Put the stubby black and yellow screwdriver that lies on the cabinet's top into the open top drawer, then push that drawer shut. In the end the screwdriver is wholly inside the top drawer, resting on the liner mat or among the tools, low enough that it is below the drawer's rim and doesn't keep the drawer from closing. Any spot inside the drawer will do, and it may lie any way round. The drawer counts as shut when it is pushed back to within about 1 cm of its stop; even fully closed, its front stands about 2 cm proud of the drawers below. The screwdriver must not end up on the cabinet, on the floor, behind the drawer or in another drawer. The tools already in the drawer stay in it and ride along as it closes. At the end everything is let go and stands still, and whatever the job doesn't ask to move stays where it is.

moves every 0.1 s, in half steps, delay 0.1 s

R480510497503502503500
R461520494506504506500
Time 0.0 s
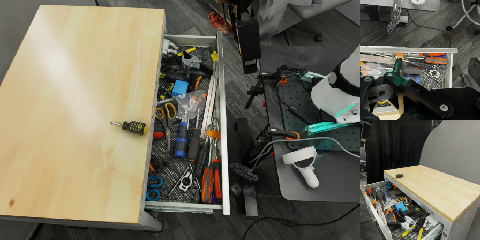C563 R530582320529593478499478403084e626500352

R422540489510510510500
R390556484517514514500
R363570479519516517500
R349578476521518519500
R344584473519518517500
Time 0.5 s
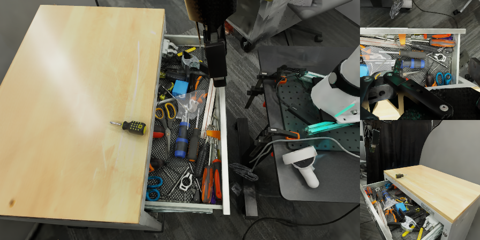C563 R516590318520597483495484401084e618501351

R342586471519518517500
R344588473519518517500
R344590473519518517500
R351590472518518516500
R356592472515516516500
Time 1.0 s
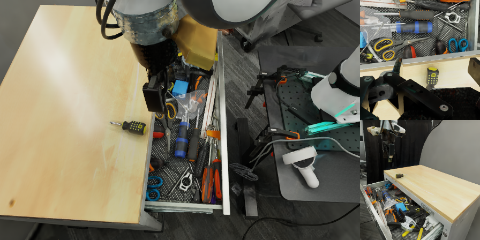C563 R493605315508599492486493401084e599505348

R379578478511514512500
R400566482510510510500
R431538489507508507500
R453514495506506506500
R470498498504504504500
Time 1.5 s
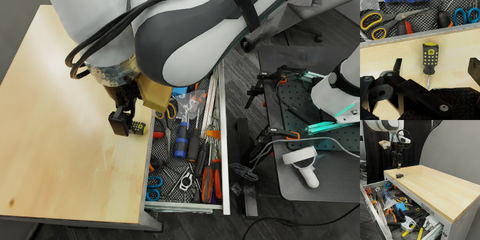C563 R475621311502600499480499402084e581514344

R479492501
R484492501
R489494503
R491498503
R496500501
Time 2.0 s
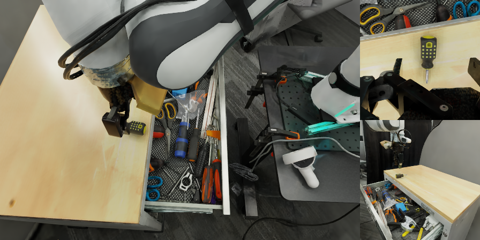C563 R472620311500600500478500402084e580515344

hold
hold
hold
hold
hold
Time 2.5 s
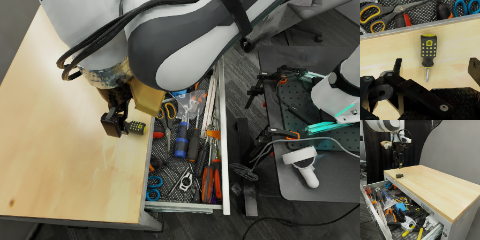C563 R471621311500600501478501402084e579516344

hold
R501522501
R501544501
R500568503
R497584503
R497578503
R499564501
R500548500499500504460
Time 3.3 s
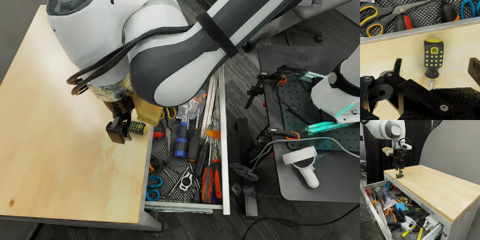C563 R471632311502600501478501402084e575519343

R501536499499500504460
R503522500499500504460
R503512500499500504460
R503506500499500504460
R503502500499500504460
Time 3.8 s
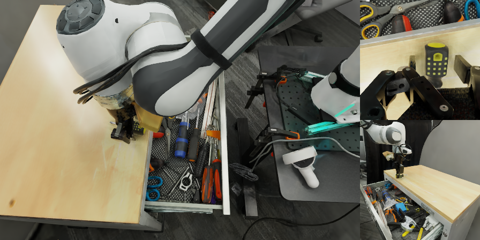C563 R471638311502600501478501402048e573521343

R503502500499500504460
R504502501499500504467
R504502501500500503471
R507502502499500501471
R507480502499500501471
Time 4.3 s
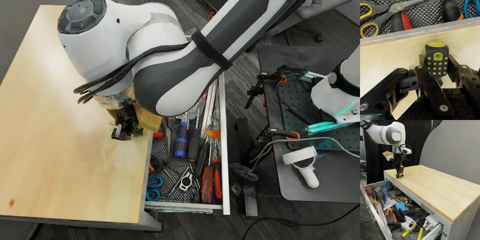C563 R470638311501600500478500402029e573521343

R507458502
R507436502
R507418502
R511430503
R514450503
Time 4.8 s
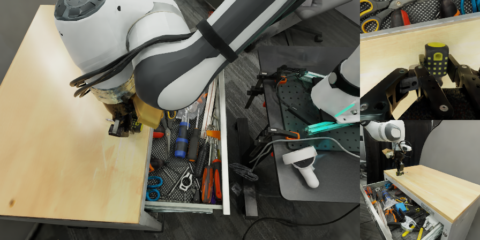C563 R469632311498600500478500402029e575519343

R514472500
R514486500499500493490
R510492499
R506492497
R500492497
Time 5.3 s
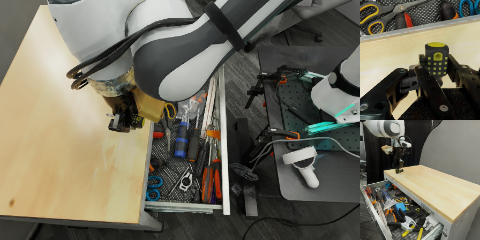C563 R471628312500600501478501402029e578517343

R497494497
R496496499
R496498499
hold
hold
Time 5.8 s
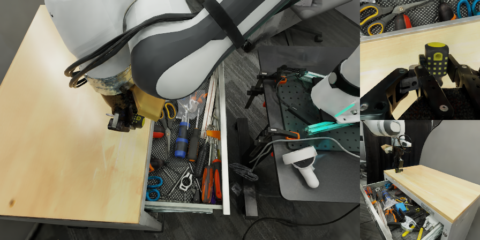C563 R471626311500600500478500402029e578517343

hold
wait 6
R506504494501490501490
R512504489501480504490
R526506481503460506490
R537508475503446509490
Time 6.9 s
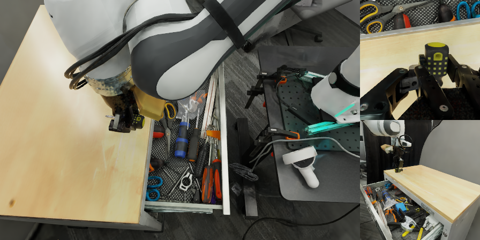C563 R472626310501600499484500401029e578517343

R546506473504434513490
R551502476504428516490
R556498477505424517490
R558496480505422520490
R558496480505422520490
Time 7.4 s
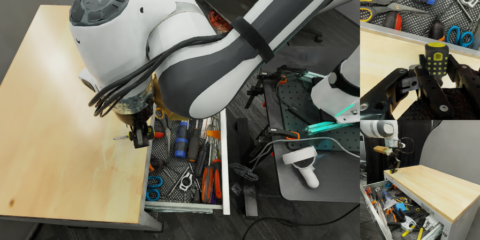C563 R479629302497600498526499403029e581514343

R561498480505422520490
R561502480504422518490
R558506480504422518490
R557520481504422518490
R557530481505422520490
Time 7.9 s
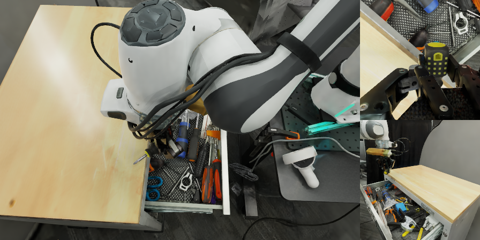C563 R488630295492600496569503428029e588510343

R551560484504430518490
R546586487504440516490
R531606495503460514490
R516622499501476510490
R504624499500488508490
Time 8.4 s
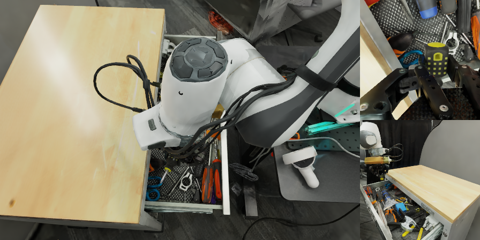C563 R497643292488599494590509458029e587511342

R496620499498494507490
R493596496498498507490
R493570490498498507490
R490548487498500507490
R488536487500500508490
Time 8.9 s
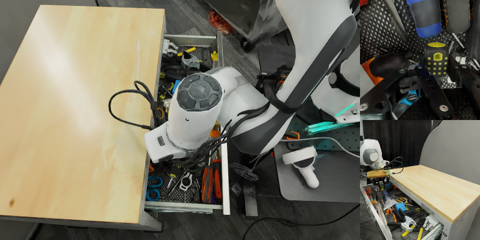C563 R498663293488599493592508462029e576519341

R489522488500500508490
R490512490500500508490
R492506491500500508490
R492500491500500508490
R492500491498502507490
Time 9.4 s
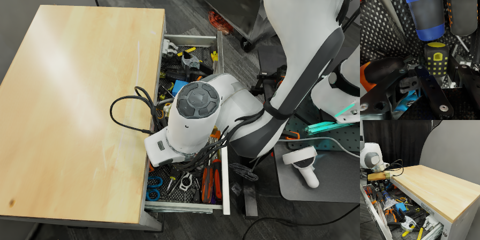C563 R498666293488599493592509462029e573521340

R495500491498502507490
R496500493500500506490
R499502496
hold
hold
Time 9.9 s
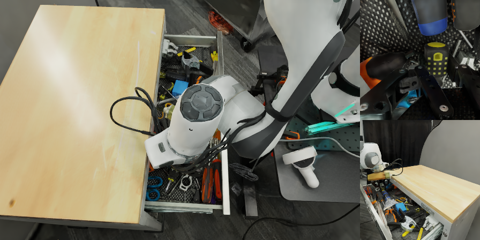C563 R496666291485599493592511462029e573521338

hold
R503500503
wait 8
R501496501500500500515
R501494501500500500515
R501494501500500500515
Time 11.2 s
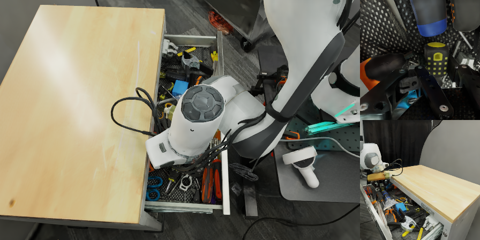C563 R497667291485599493592512462032e573521338

R501494501500500500508
R503472503
R504450501
R513416502499504499500
R524388505500508497500
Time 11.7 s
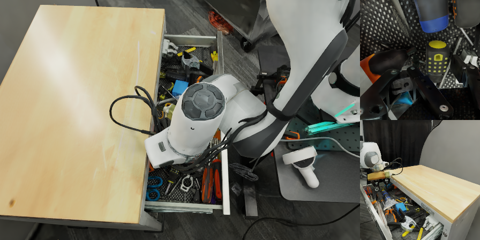C563 R496664291483598492592513462044e575520339

R555390517500526492500
R583402526499544490500
R605436532497560486500
R617464535497568486500
R620484535496572484500
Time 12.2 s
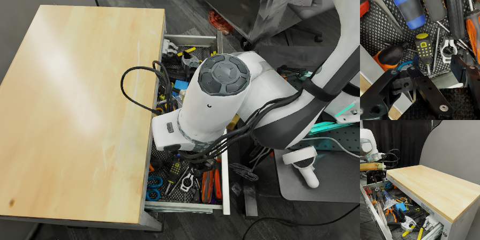C563 R501649292483598493583510446044e587511341

R617492532496574484500
R614492532496574484500
R610490530497574486500
R608486529496574487500
R608486529496574487500
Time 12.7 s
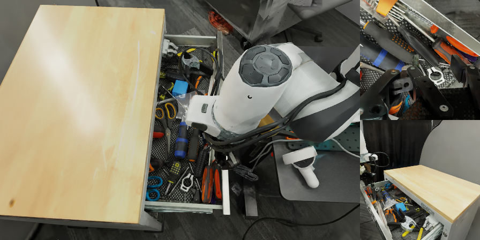C563 R522648298489599496547502412044e600505343

R607496528496576487500
R604508527496576487500
R579542521497560489500
R552572514497544491500
R523584503497526494500
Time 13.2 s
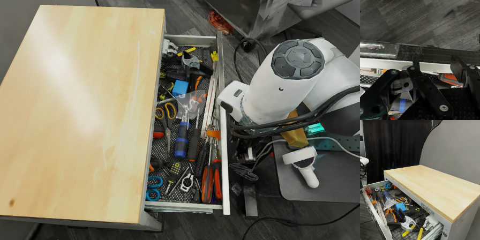C563 R538651303494600498505498400044e608502344

R503590497499514496500
R493568496499506496500
R490546496
R487524493
R485510493
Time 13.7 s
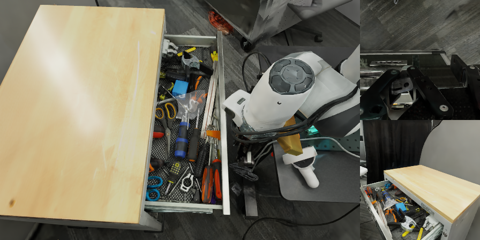C563 R542663304495600498497497400044e599506342

R485504493
R487504496
R492506497
R496506499
R500506500
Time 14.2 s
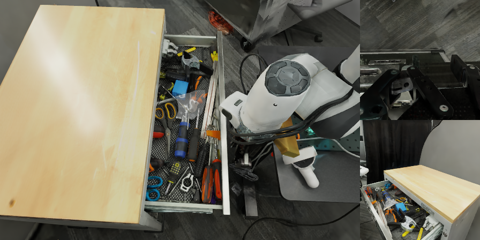C563 R540663303495600497497497400044e597506341

hold
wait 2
R500498503
R500496503
R500496503
R501498501
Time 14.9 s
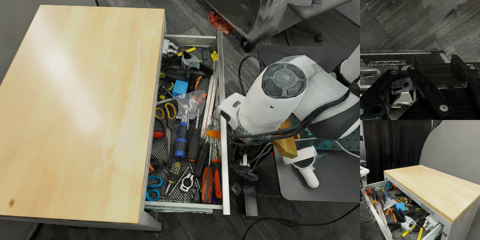C563 R539664303496600497496497400044e596507341

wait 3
R490496501
R477496502
R467498504
R462500503
R453504503
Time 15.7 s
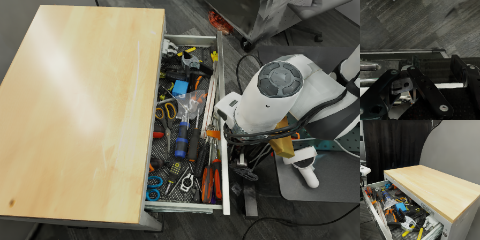C563 R537663303496600498496498400044e595507341

R445506500
R417504500497498506500
R390502501494500511500
R366502502493500515500
R350500503491500520500
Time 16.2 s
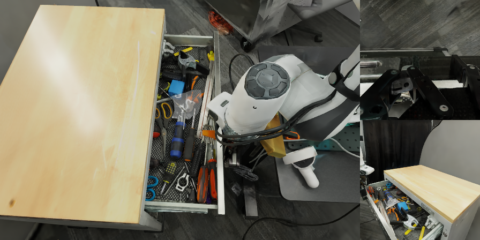C563 R532663304496600499496499400044e593508341

R342500503491500522500
R339500503490500524500
R339498503488500525500
R342498503488498525500
R350498503490498524500
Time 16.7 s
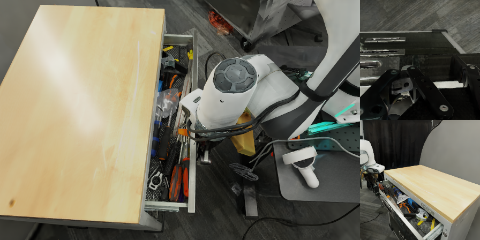C563 R512663305488599497496496400044e585512341

R358498503491498522500
R378498500493498518500
R394498499494498517500
R414498500494498514500
R426498499494498511500
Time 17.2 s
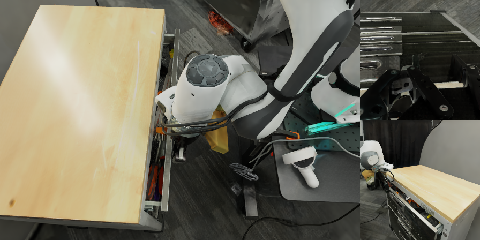C563 R496662305482598495496494400044e578517341

R438498499496498510500
R442498497496498510500
R451498498496498507500
R456498498496498507500
R462498498496498507500
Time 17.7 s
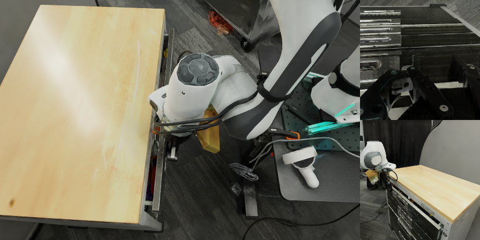C563 R491662306480598494496493400044e576518342

R465500498496498507500
R466500497497498506500
R466500497497498506500
R469500497497498506500
R472500497497498506500
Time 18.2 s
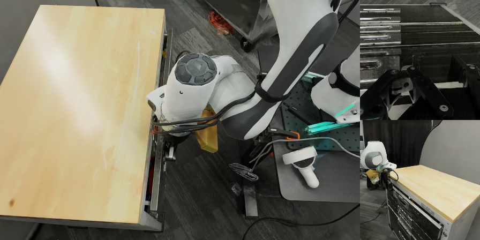C563 R490662306480598494496493400044e575519342

R477500497497498506500
R482500495497498506500
R486500497
R490500496
R493500496
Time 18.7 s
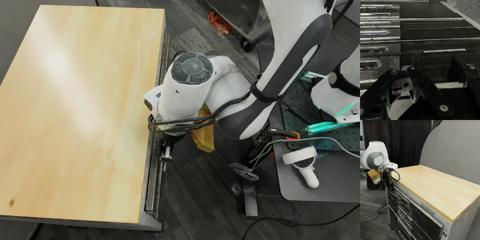C563 R487662306478597493497492400044e574520342

R493500496
R493500496
R493500496
R493500496
R493500496
R493500496
R493500496
R493500496
R509486495497500503511
R526472495497500503511
R552450494497500503527
R581428497499500501518
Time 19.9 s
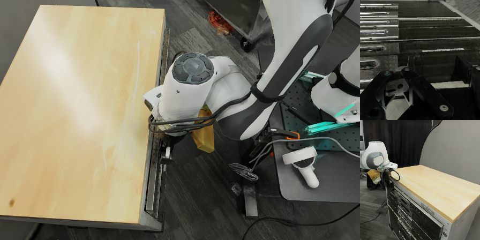C563 R487662305478597493497492400055e574520342

R598420498500500500528
R615424501501500496519
R607450505503500494510
R595476509503500492500
R578494511504502490500
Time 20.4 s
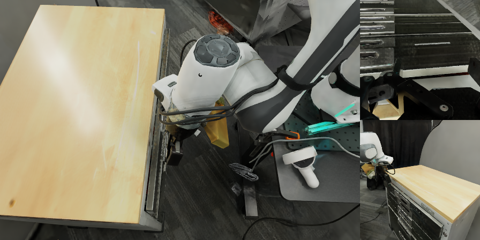C563 R492650303473596490498490401084e585512343

R568504510503502489500
R561506508503502489500
R558506505503502489500
R552504505504500490500
R539500506504500493500
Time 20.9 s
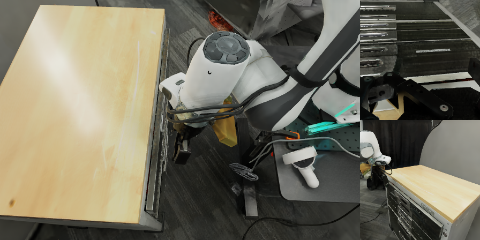C563 R497650304475596491498490401084e588510343

R524498505
R510498504
hold
R497502497
R494504497
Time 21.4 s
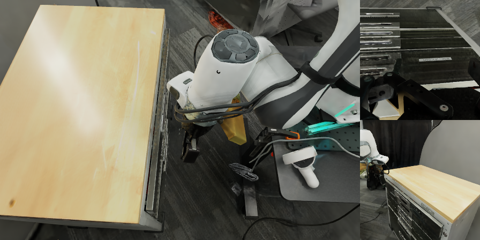C563 R502649305478597493498492400084e591509344

R494504497
R494504497
R494504497
R494504497
R494504497
R494504497
R494504497
R494504497
R496504496
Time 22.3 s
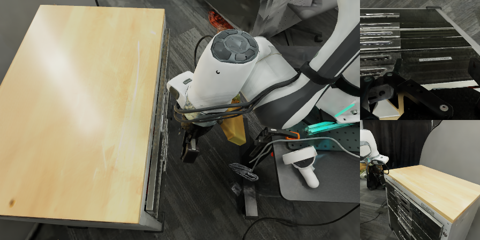C563 R502649305478597493497492400084e591509344

R497502497
hold
hold
hold
hold
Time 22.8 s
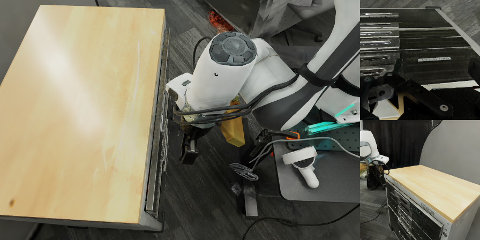C563 R501650304478597492497492400084e590509344

hold
hold
hold
